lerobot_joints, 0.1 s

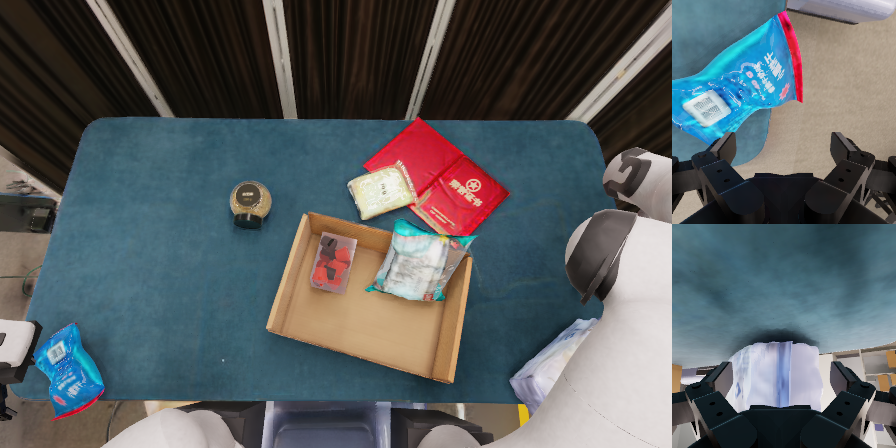R joints -19 53 -25 -87 2 81 -67, 321 -589 56, -77 34 -54, -41 -91 1, 85. L joints 41 -18 22 -164 40 135 64, 101 552 128, -35 9 -93, -92 -20 33, 85. Camera 161 -11 872, 36 1 -93, 6 -100 1
{"right_j1.pos": -18.9, "right_j2.pos": 53.2, "right_j3.pos": -25.4, "right_j4.pos": -86.7, "right_j5.pos": 1.8, "right_j6.pos": 81.2, "right_j7.pos": -66.9, "right_grip.pos": 100, "left_j1.pos": 40.6, "left_j2.pos": -17.7, "left_j3.pos": 22.2, "left_j4.pos": -164.4, "left_j5.pos": 40.0, "left_j6.pos": 134.7, "left_j7.pos": 64.1, "left_grip.pos": 100}

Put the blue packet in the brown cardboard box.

{"right_j1.pos": -18.9, "right_j2.pos": 53.2, "right_j3.pos": -25.4, "right_j4.pos": -86.7, "right_j5.pos": 1.8, "right_j6.pos": 81.2, "right_j7.pos": -66.9, "right_grip.pos": 100, "left_j1.pos": 43.3, "left_j2.pos": -15.9, "left_j3.pos": 31.3, "left_j4.pos": -163.1, "left_j5.pos": 30.7, "left_j6.pos": 143.6, "left_j7.pos": 65.3, "left_grip.pos": 100}
